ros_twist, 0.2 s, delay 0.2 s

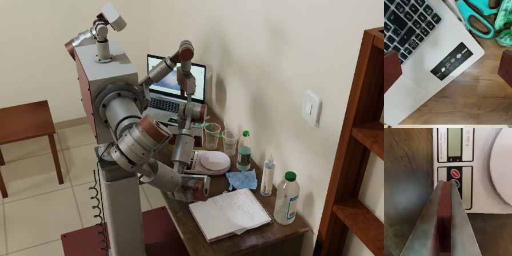R 329 53 100, 17 27 -95, 86 -51 1, 0. L 468 424 140, -2 0 -100, 0 -100 0, 84. Camera -251 -1454 1335, 31 77 -56, 93 -37 0

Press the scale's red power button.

right_twist: {linear: {x: 0.013, y: 0.020, z: -0.070}, angular: {x: 0.00, y: 0.00, z: 0.00}}
right_gripper: {position: 0.000}
left_twist: {linear: {x: 0.000, y: 0.000, z: 0.000}, angular: {x: 0.00, y: 0.00, z: 0.00}}
left_gripper: {position: 0.084}
